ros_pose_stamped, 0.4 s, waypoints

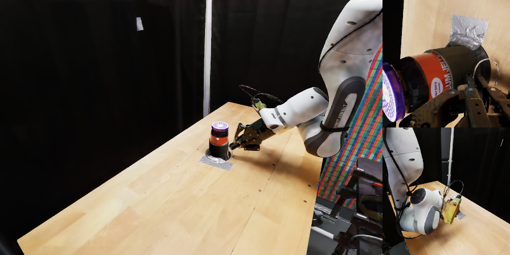R 616 84 49, 67 27 -69, -64 -27 -72, 9. Camera 350 671 473, 56 -68 -48, -77 -63 0
pose: {position: {x: 0.6158, y: 0.0839, z: 0.0494}, orientation: {x: -0.764, y: 0.513, z: -0.222, w: 0.323}}
gripper: {position: 0.0086}

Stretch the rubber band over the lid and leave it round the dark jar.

pose: {position: {x: 0.5954, y: 0.0781, z: 0.0682}, orientation: {x: -0.762, y: 0.517, z: -0.219, w: 0.322}}
gripper: {position: 0.0079}
